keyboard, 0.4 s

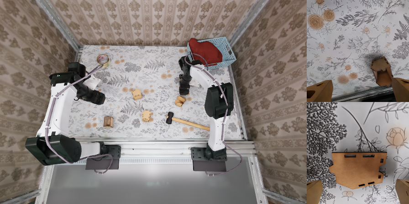R 201 827 396, -1 100 -1, -4 -1 -100, 79. L -307 677 253, 3 100 7, 96 -1 -27, 66. Camera 850, 1 94 33, 100 -1 0

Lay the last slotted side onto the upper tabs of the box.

R> f3
